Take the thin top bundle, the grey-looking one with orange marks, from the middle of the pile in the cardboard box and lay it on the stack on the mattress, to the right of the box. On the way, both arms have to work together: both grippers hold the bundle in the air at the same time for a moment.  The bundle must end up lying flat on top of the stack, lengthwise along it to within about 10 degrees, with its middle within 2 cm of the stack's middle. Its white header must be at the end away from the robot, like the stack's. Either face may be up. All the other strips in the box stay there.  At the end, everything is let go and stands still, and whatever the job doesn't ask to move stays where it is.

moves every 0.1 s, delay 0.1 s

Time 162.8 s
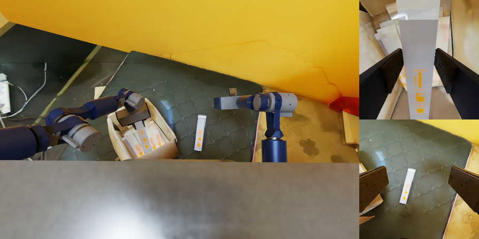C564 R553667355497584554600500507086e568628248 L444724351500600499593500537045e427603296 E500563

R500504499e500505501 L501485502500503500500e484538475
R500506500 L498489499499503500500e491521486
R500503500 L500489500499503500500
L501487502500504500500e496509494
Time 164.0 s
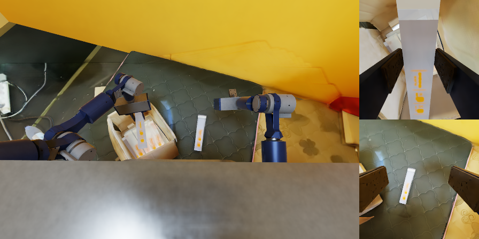C564 R553668355497584554600500506086e568628248 L447705354501600499598499519045e421611289 E500563

L502487502501504500500
L501487501501504500500
L501494500
hold
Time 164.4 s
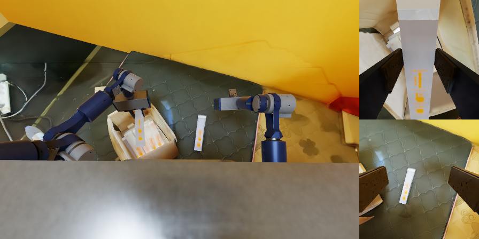C564 R553668355497584554600500506086e568628248 L447700355501600500599499514045e421612289 E500563

hold
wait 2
L514499499e509498501
L548494495503500502500e530494498
L585483492507501503500e550489494
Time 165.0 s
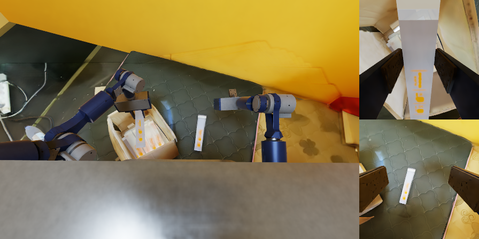C564 R553668355497584554600500506086e568628248 L451700354499600501599501514045e425611288 E500563

L603472492510502502500e560482492
L595465494511501500500e554479490
L564471497509501499500e535485492
L526488499504501499500e513494496
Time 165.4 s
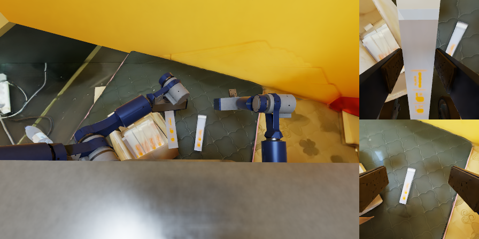C564 R553668355497584554600500506086e568628248 L491687352498599515599500513044e445604285 E500563

L503499499
hold
hold
hold
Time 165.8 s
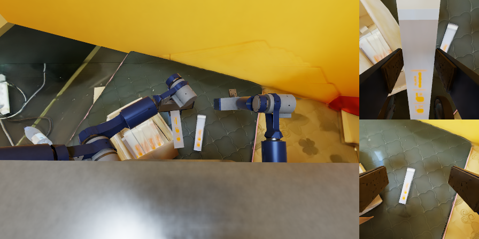C564 R553668355497584554600500506086e568627248 L495685351499599517599499512044e448603284 E500563

R492506496498500501500e497499500
R470520485494500502500e487496497
R444532471490500502500e476492493
R425534459489499501500e468488491
R415527453490497500500e464485490
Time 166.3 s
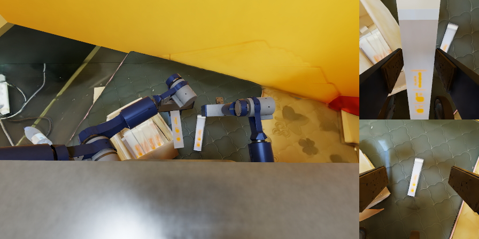C564 R536678346495589545600502506086e561625246 L495685351499599517599499512044e448603284 E500563

R415517453493495498500e464482490
R423506459496495498500e468482492
R440498468499495498500e475485494
R464496482501496499500e486491496
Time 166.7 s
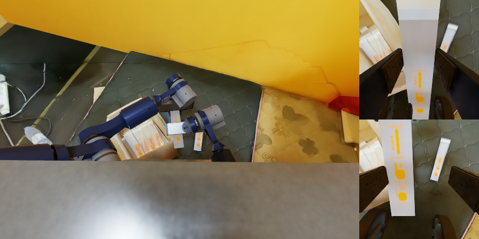C564 R503684327495593536599501512086e548619242 L495685351499599517599499512044e448603284 E500563

R487498494e495497498
R498500499
hold
hold
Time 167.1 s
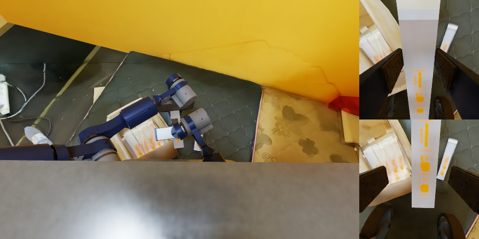C564 R496683324494593537599501514086e545616241 L495685351499599517599499512044e448603284 E500563

hold
R501503501500501500495
R502505501499501500495
R502505501499500500490
R501505501500500500490
R501505501500500499490
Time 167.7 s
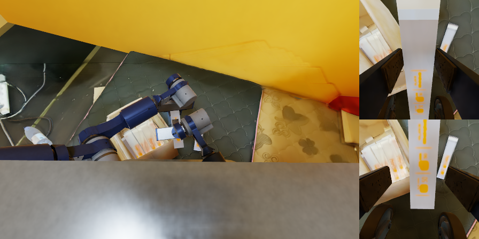C564 R496685324494593536599501513075e545616241 L495685351499599517599499512044e448603284 E500563

R502505501500500499490
R501504501500501500493
R501504501
R501503501
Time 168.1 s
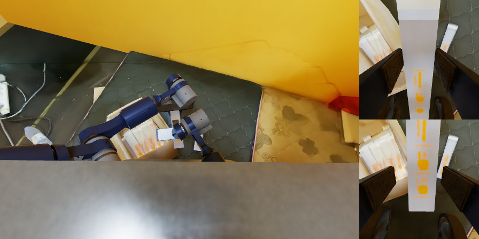C564 R497687324495593536599500513064e545617242 L495685351499599517599499512044e448603284 E500563

R501503501
R501504501
R501504500
R502504501
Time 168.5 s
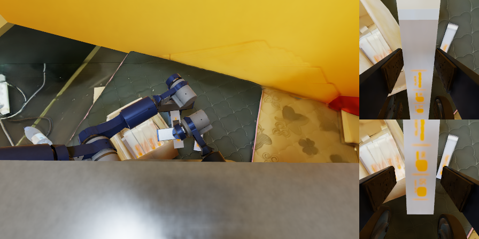C564 R497688325495593536599500513063e545617242 L495685351499599517599499512044e448603284 E500563

R502504501499501500500
R501503501
R501503501
R500502500500500500495
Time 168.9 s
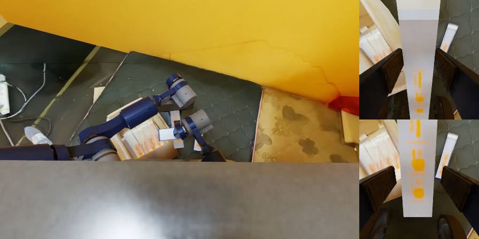C564 R498690325496594535599500512063e546617243 L495685351499599517599499512044e448603284 E500563

R500501500500500500495
R500500500500500500490
R500500500500500500490
R500500500500500500490
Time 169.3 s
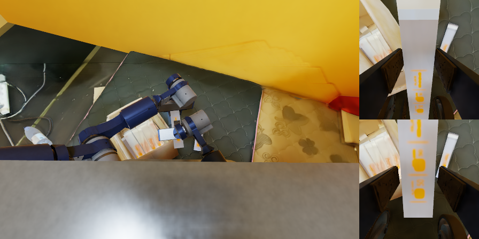C564 R498690325496594535599500512052e546617243 L495685351499599517599499512044e448603284 E500563

R500500500500500500490
R500500500500500500490
R500501500500500500490
R500501500500500500490
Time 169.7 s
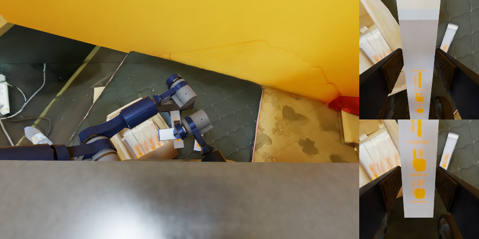C564 R498690325496594535599500512044e546617243 L495685351499599517599499512044e448603284 E500563

R500500500500500500495
R500500500500500500495
R500501500500500500495
R500500500500500500505
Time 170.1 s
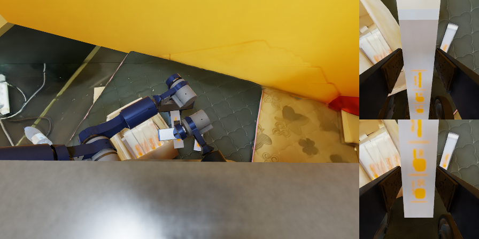C564 R498690325496594535599500512044e546617243 L495685351499599517599499512044e448603284 E500563

hold
hold
L501501500500500500514
L500501500500500500512
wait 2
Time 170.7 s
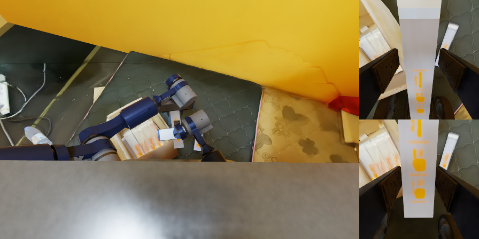C564 R498690325496594535599500512044e546617243 L494685351499599517599499512057e448603284 E500563

hold
hold
L501494499500500500513
L501488498500500500513
L500493499
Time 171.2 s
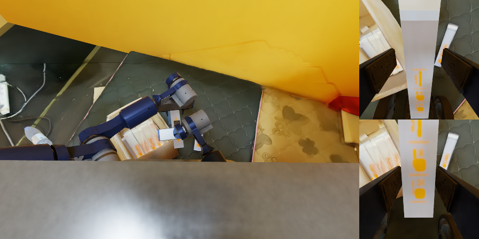C564 R498690325496594535599500512044e546617243 L494683351499599517599499513067e448603284 E500563

hold
hold
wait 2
R502504502e500500502
R507513506500501498500e502501507
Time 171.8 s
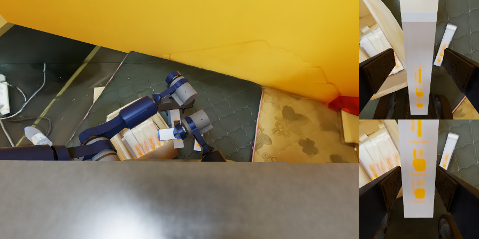C564 R498690325496594535599500512044e546617243 L495682351499599517599499513069e448604284 E500563

R515524511499502496500e503501514
R524534515498503496500e505501520
R530540518498505496500e507500525
R534543519497506495500e508499529
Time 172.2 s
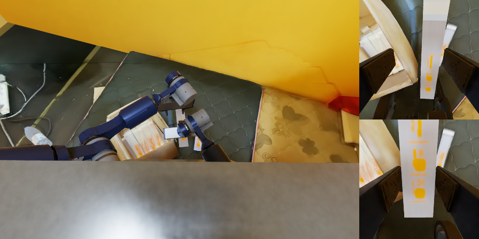C564 R506702330502594533600495508044e547617250 L495682351499599517599499513069e448604284 E500563

R537542518497506496500e509496533
R537540517497506498500e511495533
R534537513496507500500e510493535
R528531511496508501500e510490535
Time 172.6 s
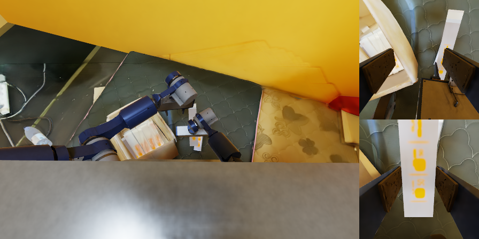C564 R521721337509596527600491499044e551615263 L495682351499599517599499513069e448604284 E500563

R521525507497508503500e510488534
R514519503497507504500e511490528
R507513503497507505500e509487528
R502508502497506505500e507488522
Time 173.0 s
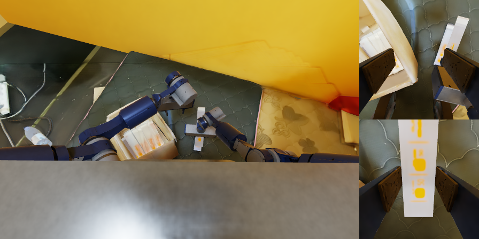C564 R530731339507597521599496487044e556611276 L495682351499599517599499513069e448604284 E500563

R500503503499504504500e505492515
R499502501499502502500e502496508
Re500498503
hold
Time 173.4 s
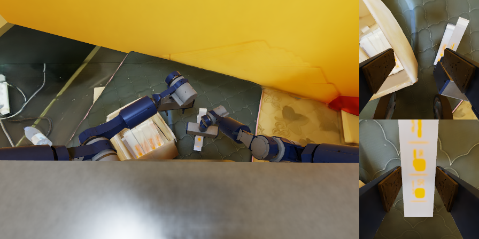C564 R530732340503598519598500482044e558607283 L495682351499599517599499513069e448604284 E500563

hold
hold
hold
hold
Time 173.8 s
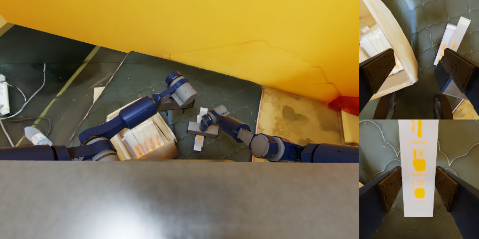C564 R530732340503598519598500481044e558608283 L495682351499599517599499513069e448604284 E500563

hold
R500506500
R500512500
R500515500
R500515500
R500515501
